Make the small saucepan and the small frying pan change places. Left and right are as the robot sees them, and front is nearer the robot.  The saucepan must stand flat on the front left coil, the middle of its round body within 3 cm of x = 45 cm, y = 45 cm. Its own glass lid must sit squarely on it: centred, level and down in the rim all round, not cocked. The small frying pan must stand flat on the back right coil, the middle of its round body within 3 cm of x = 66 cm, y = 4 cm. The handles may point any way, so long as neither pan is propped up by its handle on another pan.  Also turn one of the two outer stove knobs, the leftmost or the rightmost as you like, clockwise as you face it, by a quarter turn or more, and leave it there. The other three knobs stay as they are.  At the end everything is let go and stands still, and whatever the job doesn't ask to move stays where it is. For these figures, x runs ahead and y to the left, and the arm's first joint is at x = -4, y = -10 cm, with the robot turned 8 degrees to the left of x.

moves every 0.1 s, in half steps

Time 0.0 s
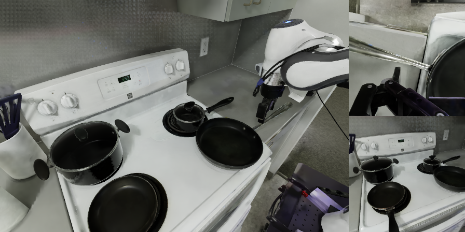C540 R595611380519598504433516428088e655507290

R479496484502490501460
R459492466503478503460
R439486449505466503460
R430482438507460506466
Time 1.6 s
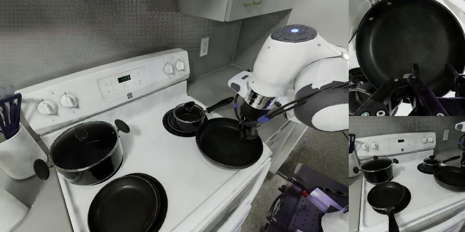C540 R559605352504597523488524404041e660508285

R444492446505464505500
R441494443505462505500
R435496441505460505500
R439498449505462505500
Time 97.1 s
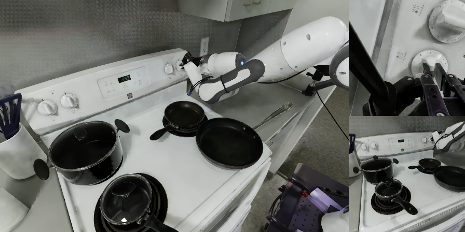C540 R511591462443536574461409514014e609533341

R507504506412556613490
R509504506437542581490
R509506506462526550490
R509506506481514526490
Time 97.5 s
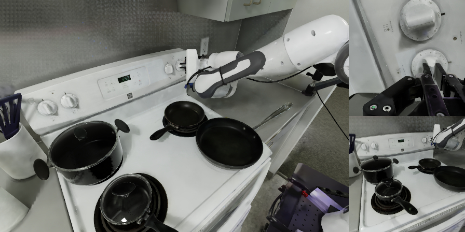C540 R511591462443536573500410544014e611533343

R509506506490510516490
R509506506493508511490
R509506506494508509490
R509506506496508507490
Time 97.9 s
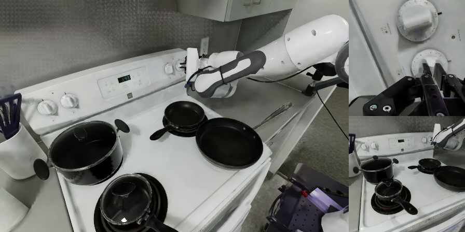C540 R511591462443536573503412547014e612533343

R509506506497506505490
R509506506497506503490
R509506506497506503532
R509506506497506503532
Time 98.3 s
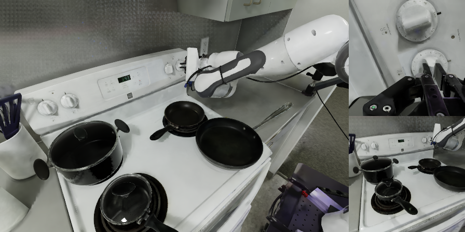C540 R512591462443536573505412547018e611533343

R509506506499504504532
R507506504499504504523
R505506503499504502514
R505506503
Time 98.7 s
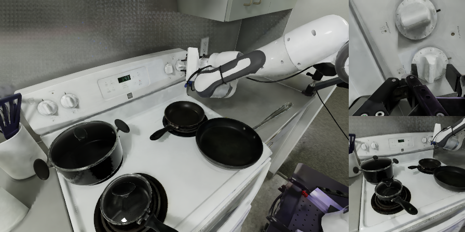C540 R512591462443536574506412548046e611533343

R501504502
hold
hold
hold
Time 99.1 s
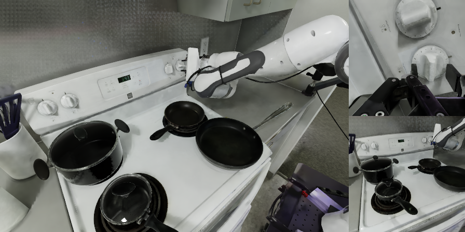C540 R513591463444536574507412548046e611533343

hold
hold
hold
R512494487
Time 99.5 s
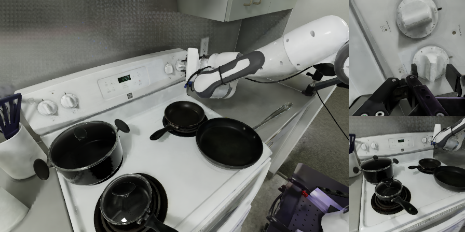C540 R513591462444536575507412548046e611533342

R525484469
R535474455497498497500
R540468444491498495500
R540462442489498493500
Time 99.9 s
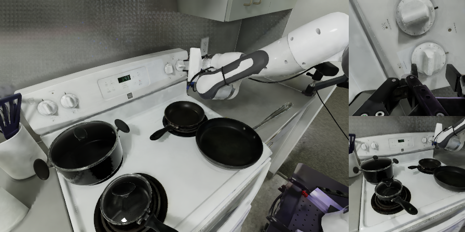C540 R516589459445536575507412547046e613530340

R537468448489496493500
R536468443486496490500
R539468438483496485500
R534476449485496486500
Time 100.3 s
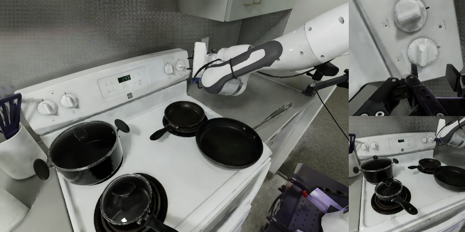C540 R520585454446541574506415552046e616524334

R522480456490494489500
R513490468494494492500
R511504480496494491500
R508508486496494493500
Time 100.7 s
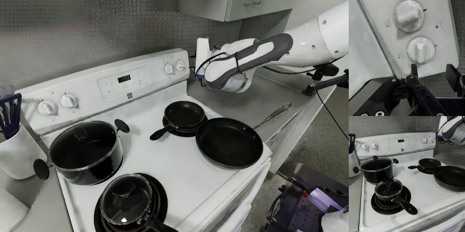C540 R522583451447543573505416554046e618520329

R503504488498494493500
R503498490498494493500
R502494492
R503494495
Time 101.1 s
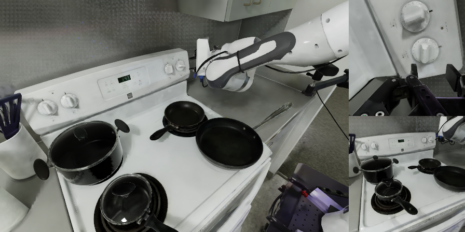C540 R522583450446546571501416555046e619519328

R504496499
hold
R501504502
R497504503
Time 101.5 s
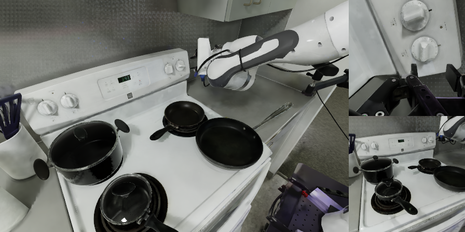C540 R523583449446546570500417555046e620519328

R498502501
R495500503
R495500503
R495500503
R495500503
R497500503
R497500503
R497500503
R497500503
R497500503
R497500503
R497500503
R497498503
R497498503
R499498504
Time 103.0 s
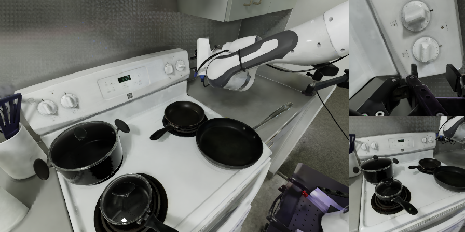C540 R522583449446546570500417555046e619519328

hold
hold
hold
hold
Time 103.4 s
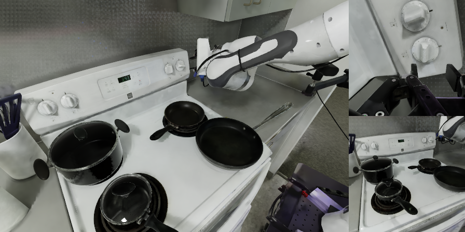C540 R522583450446546570501417555046e619519328

hold
hold
hold
hold
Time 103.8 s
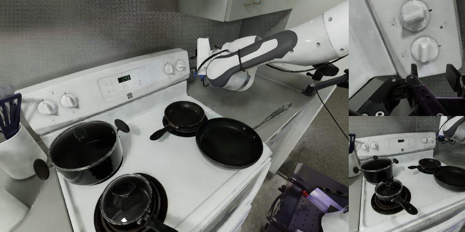C540 R522583450446546571501417555046e619519328

hold
hold
hold
hold
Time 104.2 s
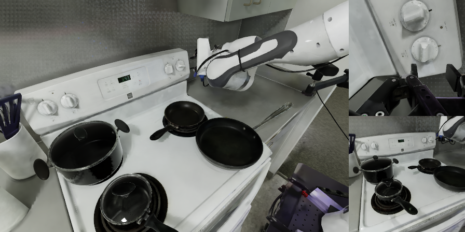C540 R522583450446546571501417555046e619519328

done
